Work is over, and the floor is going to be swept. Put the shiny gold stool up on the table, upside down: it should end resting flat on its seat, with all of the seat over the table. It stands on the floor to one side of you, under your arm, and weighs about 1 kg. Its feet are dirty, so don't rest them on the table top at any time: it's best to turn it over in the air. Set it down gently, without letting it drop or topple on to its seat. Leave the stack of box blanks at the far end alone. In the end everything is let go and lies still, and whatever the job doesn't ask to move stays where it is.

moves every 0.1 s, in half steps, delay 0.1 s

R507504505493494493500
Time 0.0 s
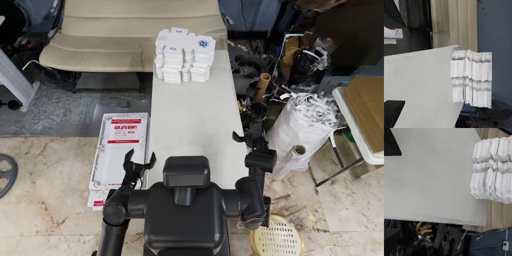C559 R572785425475557579595500530108e572778302 L434788393514527595599501486108e417762246

R515508507487488486500
R527508516482482477500
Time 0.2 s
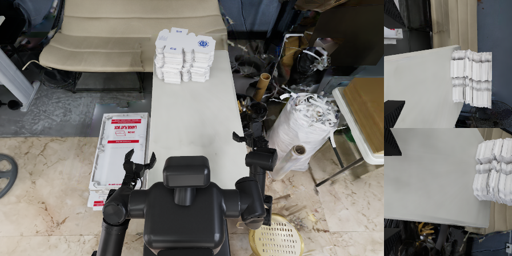C559 R572785424474559577595500532108e574778303 L434788393514527595599501486108e417762246

R531512517477476472500
R535508516476474468500
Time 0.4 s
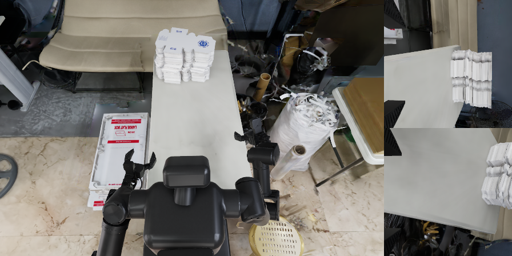C559 R575787426474567569592494540108e585772308 L434788393514527595599501486108e417762246

R537510512476476468500
R536510508476478468500
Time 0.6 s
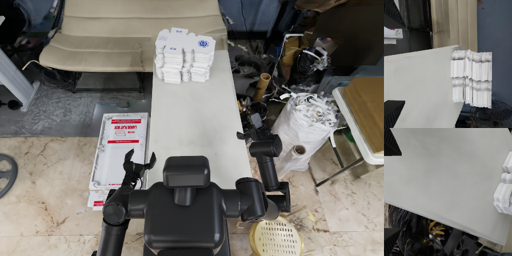C559 R579788427476576561586488549108e595765314 L434788393514527595599501486108e417762246

R535510504476478468500
R536508496476476468500
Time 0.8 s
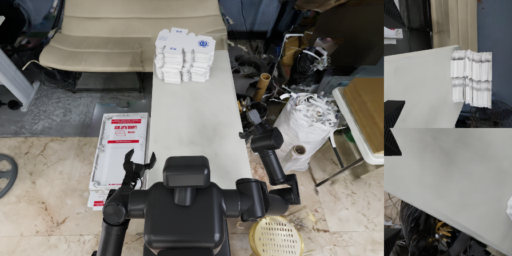C559 R582789427480583552581483557108e603757319 L434788393514527595599501486108e417762246

R537506492476476468500
R540504483476478468500
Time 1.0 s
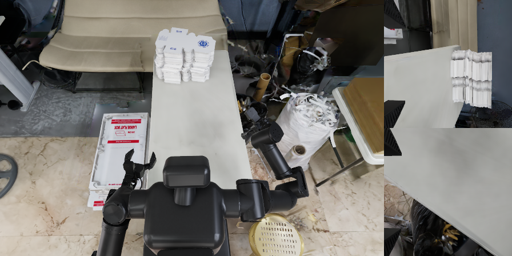C559 R584790427484588546575481563108e608750322 L434788393514527595599501486108e417762246

R539504477476478468500
R543504464476478466500
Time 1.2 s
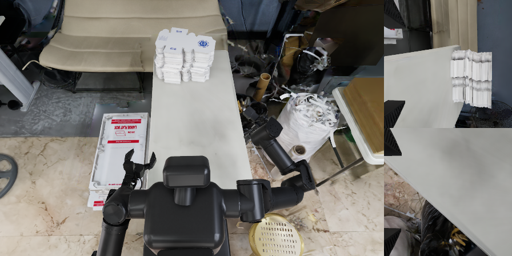C559 R588791425490593537568479571108e612742326 L434788393514527595599501486108e417762246

R543504456474478466500
R544506438474478468500
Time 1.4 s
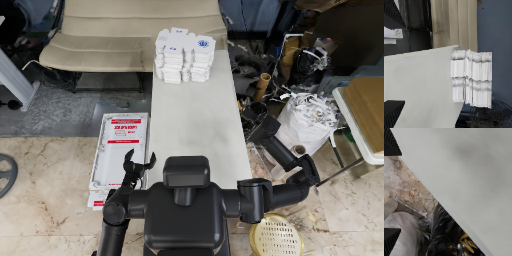C559 R593792420501597525557479579108e616733328 L434788393514527595599501486108e417762246

R548506423475478470500
R547510397477478472500
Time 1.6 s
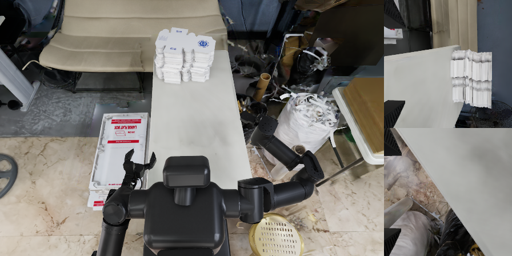C559 R597793413510598517548481585108e618728328 L434788393514527595599501486108e417762246

R546516380481480475500
R539522374487484482500
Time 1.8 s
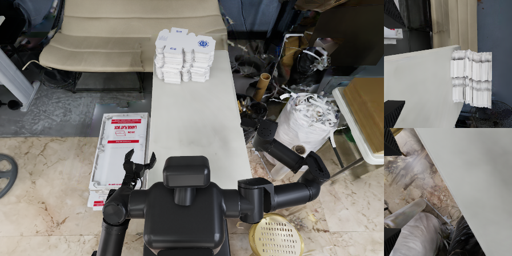C559 R602793403518598511540482590108e621722323 L434788393514527595599501486108e417762246

R533524375490488488500
R528520390495494493500
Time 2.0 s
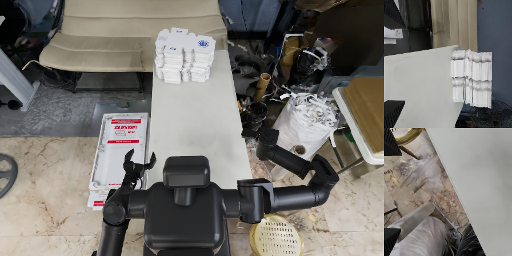C559 R605796391523597508535484592108e625713316 L434788393514527595599501486108e417762246

R524518403497498494500
R523520399502500498500
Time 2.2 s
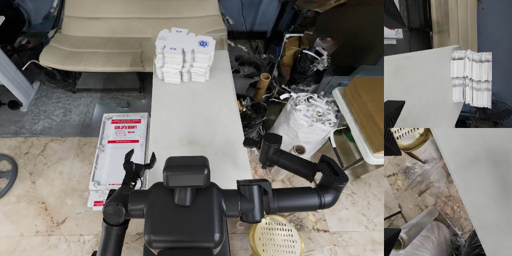C559 R608798380525597507533484593108e626703311 L434788393514527595599501486108e417762246

R519526387504502499500
R523532376508506501500
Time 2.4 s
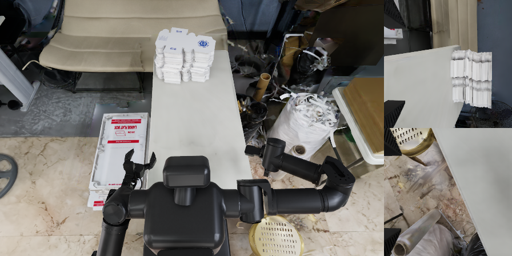C559 R610801370525596509533483593108e626694306 L434788393514527595599501486108e417762246

R517542373511508504500
R515550365511514506500
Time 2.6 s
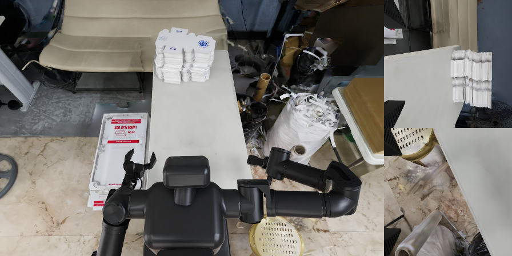C559 R611805359524596513534479591108e625687298 L434788393514527595599501486108e417762246

R513556364513518506500
R509566363513522506500
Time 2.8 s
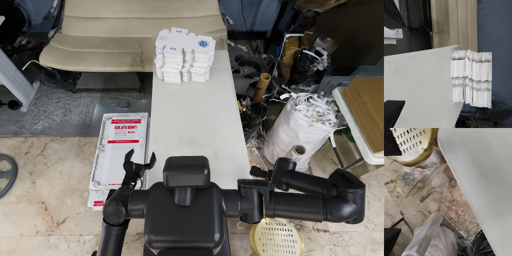C559 R612808350523596517537475589108e623682293 L434788393514527595599501486108e417762246

R505572363513526506500e499498492
R502580368515530504500e512534508
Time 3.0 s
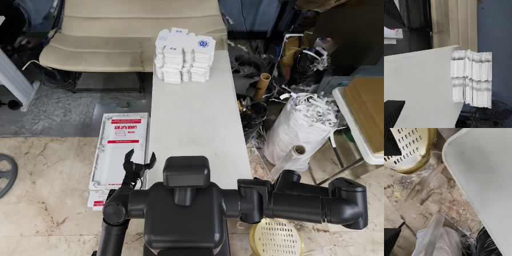C559 R613816336523594524546468583108e622680289 L434788393514527595599501486108e417762246

R500588368516532501500
R489596378516534501500
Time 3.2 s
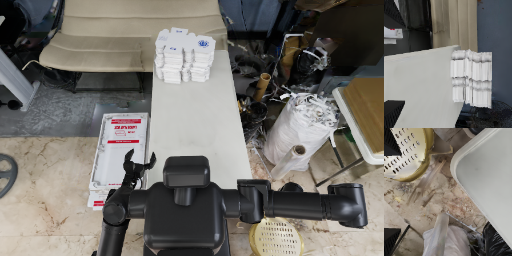C559 R614823325525592529555462574108e623684290 L434788393514527595599501486108e417762246

R487600387514536498500
R482604408513538494500
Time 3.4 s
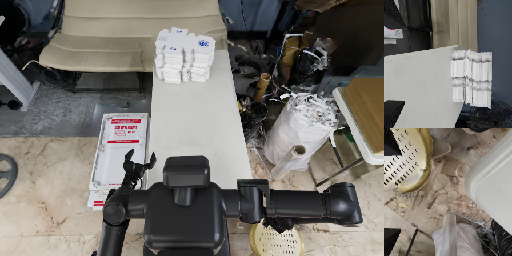C559 R613832314530590532564456563108e626696293 L434788393514527595599501486108e417762246

R478606421511538492500
R475604435510536488500
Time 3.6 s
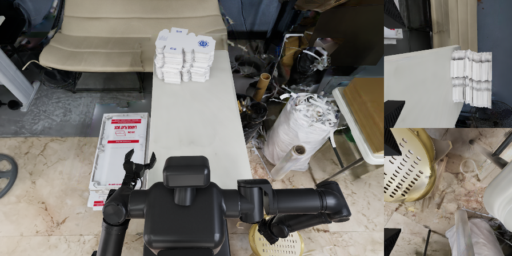C559 R613840308536588532570452553108e627708298 L434788393514527595599501486108e417762246

R474604442507534485500
R467602451503536483500
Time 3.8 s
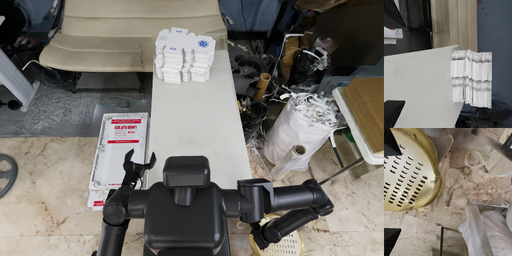C559 R611852300547583530574445538108e622731308 L434788393514527595599501486108e417762246

R469598461503538483500e425628489
R467596471503538483500e423610475
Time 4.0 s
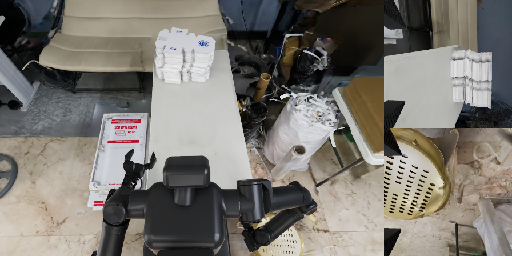C559 R608862296556580524575440527108e615746310 L434788393514527595599501486108e417762246

R473592470503540479500
R472582480501536482500
